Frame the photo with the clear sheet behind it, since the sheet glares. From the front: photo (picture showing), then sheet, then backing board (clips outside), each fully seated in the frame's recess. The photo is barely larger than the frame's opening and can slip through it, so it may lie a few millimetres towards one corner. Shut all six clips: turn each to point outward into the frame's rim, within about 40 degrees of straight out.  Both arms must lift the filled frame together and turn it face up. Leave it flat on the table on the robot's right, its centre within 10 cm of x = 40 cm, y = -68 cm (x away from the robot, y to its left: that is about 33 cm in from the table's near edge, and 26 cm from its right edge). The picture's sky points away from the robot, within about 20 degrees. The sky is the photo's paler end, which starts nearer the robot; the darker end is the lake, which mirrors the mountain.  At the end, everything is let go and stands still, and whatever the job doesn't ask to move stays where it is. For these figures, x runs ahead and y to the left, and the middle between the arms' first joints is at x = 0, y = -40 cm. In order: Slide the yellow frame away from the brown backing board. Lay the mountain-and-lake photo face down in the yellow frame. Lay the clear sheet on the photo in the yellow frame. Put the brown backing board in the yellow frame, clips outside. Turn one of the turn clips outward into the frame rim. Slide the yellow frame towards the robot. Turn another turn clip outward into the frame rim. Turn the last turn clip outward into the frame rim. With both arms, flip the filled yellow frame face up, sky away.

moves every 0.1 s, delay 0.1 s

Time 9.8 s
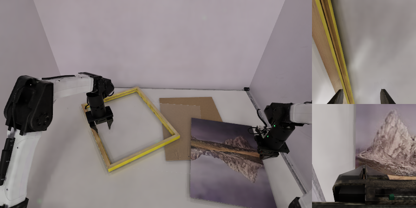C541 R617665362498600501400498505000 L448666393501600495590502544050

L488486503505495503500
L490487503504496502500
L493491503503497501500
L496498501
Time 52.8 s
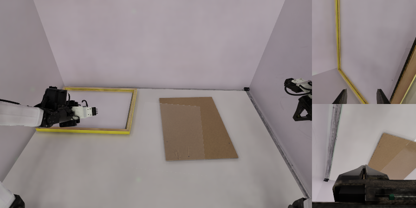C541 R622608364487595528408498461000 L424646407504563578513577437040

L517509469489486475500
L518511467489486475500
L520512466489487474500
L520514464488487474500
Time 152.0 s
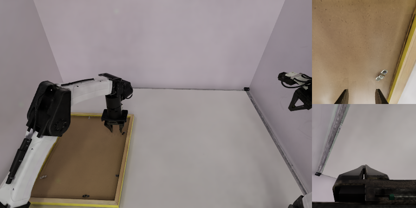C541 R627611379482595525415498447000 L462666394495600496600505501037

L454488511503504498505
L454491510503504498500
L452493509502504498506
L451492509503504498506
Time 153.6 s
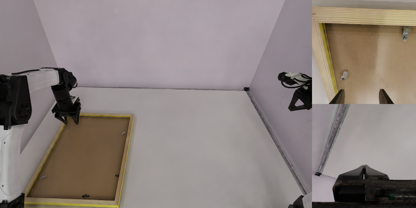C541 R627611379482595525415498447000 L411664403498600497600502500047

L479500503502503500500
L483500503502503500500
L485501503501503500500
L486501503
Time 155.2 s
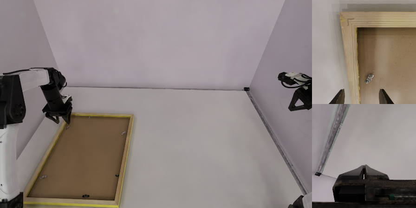C541 R627611379482595525415498447000 L401665404498600498600502497047

hold
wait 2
L500510499500499500506
L499519499501499500506
L499524498
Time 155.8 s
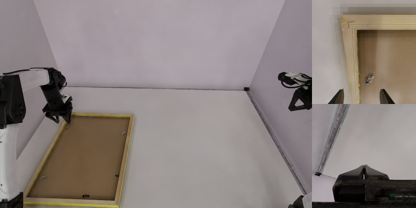C541 R627611379482595525415498447000 L401665405498600500600502497050

L499526495
L499519497
L499514497
L499510496
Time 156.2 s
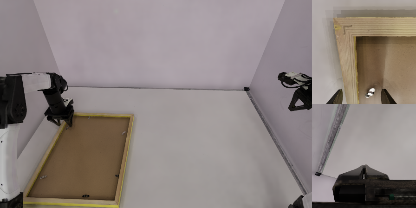C541 R627611379482595525415498447000 L401670405498600501600502497052

L499508494
L497507493497499500485
L495506493497499500485
L492506493497499500472
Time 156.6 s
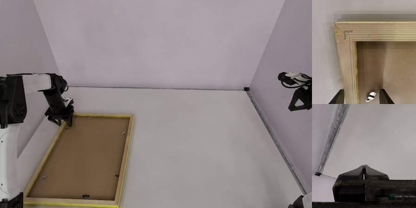C541 R627611379482595525415498447000 L401671406498600502600502498043

L491505493497499499482
L492505493497500499478
L497505493497501499488
L499504494497501499493
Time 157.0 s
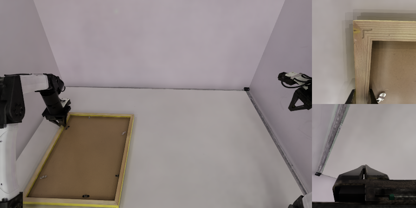C541 R627611379482595525415498447000 L398671406498600502600502499016

L499504494497501499494
L499503494497500499510
L499503494497500500510
L499497494497500500509
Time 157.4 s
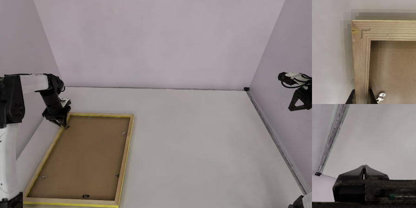C541 R627611379482595525415498447000 L398672406498600502600502498020

L499490495
L500483496
L500477498
L515477497500500500510
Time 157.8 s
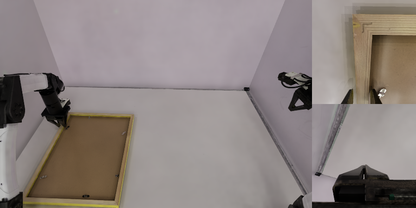C541 R627611379482595525415498447000 L398670405498600499600502498024

L529479494501500500510
L543480493501500500506
L552479493502500500507
L556478490502499500507
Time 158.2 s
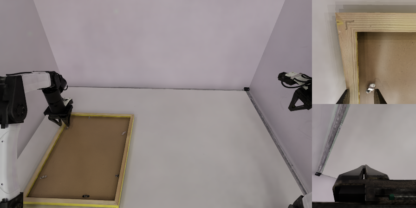C541 R627611379482595525415498447000 L403669404498600498600501497034

L552477489502497500505
L549478488502496500507
L548479488502496500507
L549480488503496500500
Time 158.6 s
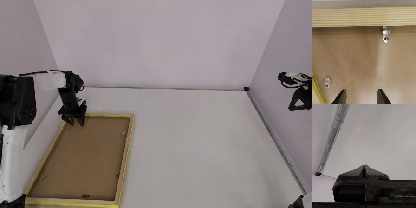C541 R627611379482595525415498447000 L419667403498600497600502495044

L550480488503496500507
L550480489503496499507
L549480490503496499505
L549481492504496499500
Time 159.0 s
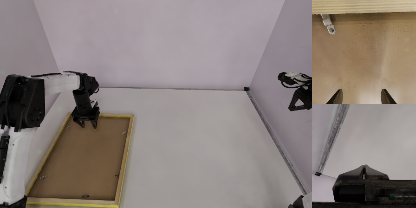C541 R627611379482595525415498447000 L434667399497600496600502495052

L551481495504496499500
L551485495504496499500
L551490493502496499500
L549499491500495500500
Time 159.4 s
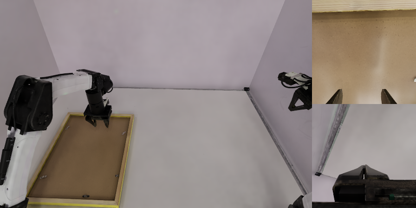C541 R627611379482595525415498447000 L448663399498600501600502495052

L545504489499495501500
L533503490499496501500
L528500491499496500500
L524497493500496500500
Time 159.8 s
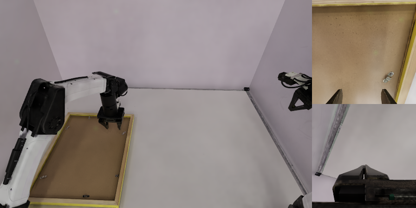C541 R627611379482595525415498447000 L461665396498600500600502495052

L523497496500496500500
L522499494
L521499492
L518499491
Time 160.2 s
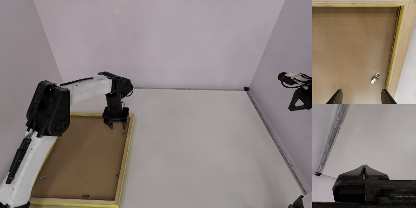C541 R627611379482595525415498447000 L466665397498600500600502497052

L516497493
L515497494
L515497495
L515498494
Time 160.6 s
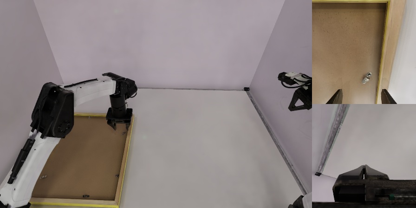C541 R627611379482595525415498447000 L470666396498600500600502498052

L512498494
L509497494
L507497494
L506497495
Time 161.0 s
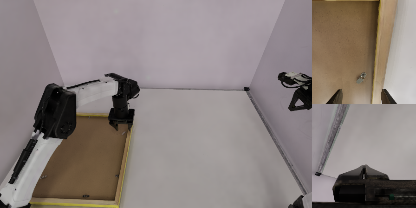C541 R627611379482595525415498447000 L471666396498600500600502498052

L506497495
L506497495
L506497496
L504497497
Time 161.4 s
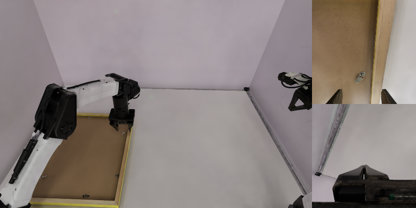C541 R627611379482595525415498447000 L472666395498600499600502498052

L502497499
L500497501
L500497502
L500497502
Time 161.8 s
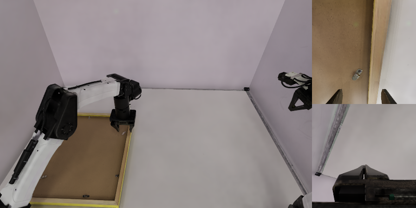C541 R627611379482595525415498447000 L473666394497600499600503499052

L500498502
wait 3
L501508499
L502515498
L502517498
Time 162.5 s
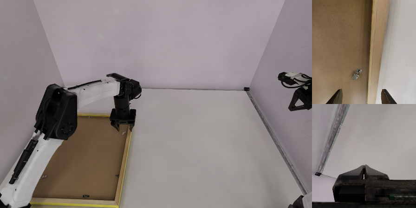C541 R627611379482595525415498447000 L473665394498600500600502499052

L500520497
L501520498
L500518498
L500516498
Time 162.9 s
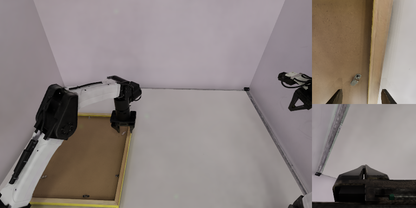C541 R627611379482595525415498447000 L473668394498600500600502499052

L500516497
L499515496
L499515495
L501513496498501501486
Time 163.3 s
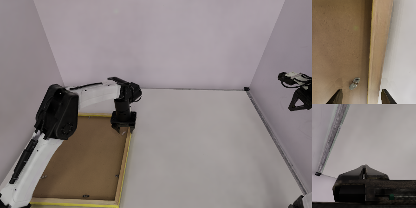C541 R627611379482595525415498447000 L474669395499600501600501499052

L504512496498501501486
L506512495498501501472
L508512495498500501481
L507512496498500502477
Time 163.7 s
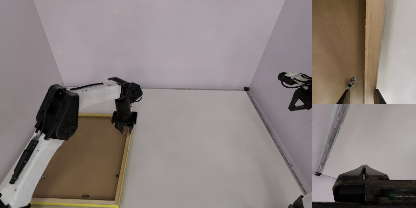C541 R627611379482595525415498447000 L475669395499600501600501498027

L505512497498500502488
L503512496498500502492
L500512496497499502500
L500512496498499502500
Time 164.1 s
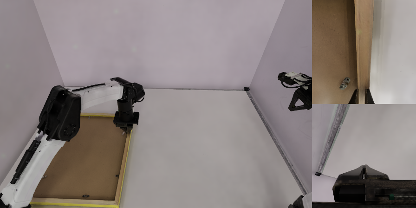C541 R627611379482595525415498447000 L477669395499600501600501498010

L500512496
L500512496
L500512496
L500512496
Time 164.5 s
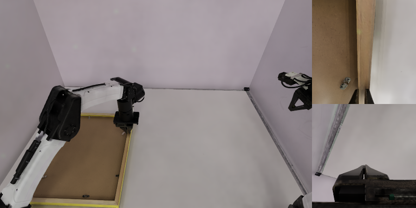C541 R627611379482595525415498447000 L477669395499600501600501499009

L500512496
L500512497
L500512497
L500504497498501501510
L500496497498501501510
L498491497498501501530
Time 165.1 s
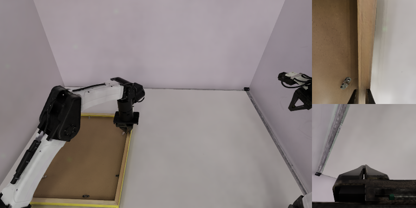C541 R627611379482595525415498447000 L477669395498600501600502499012

L496487497498501501524
L494487498499501500533
L492487499499500499519
L494492501500500499512
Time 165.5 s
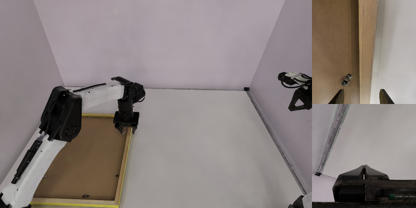C541 R627611379482595525415498447000 L476669394497600499600503499053

L496496500
L496502500
L496506500
L496505501
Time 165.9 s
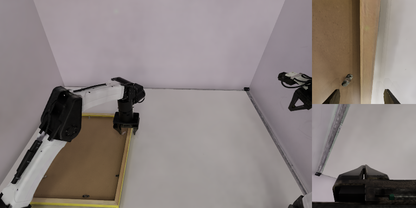C541 R627611379482595525415498447000 L476669393497600499600503499059

L498504503
L498504503
L498503502
L497501502
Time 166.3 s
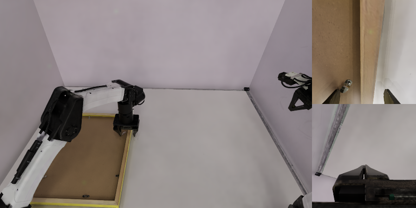C541 R627611379482595525415498447000 L476672393496600499600504499059

L497500502
L499500502501501499485
L500500501501501499485
L503500501501501498472
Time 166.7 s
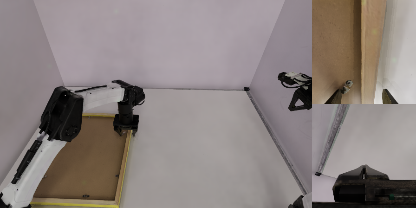C541 R627611379482595525415498447000 L475672393495600499600505499050

L506500502501501497481
L508500503501501497470
L506500502500500498481
L503500502500500499486
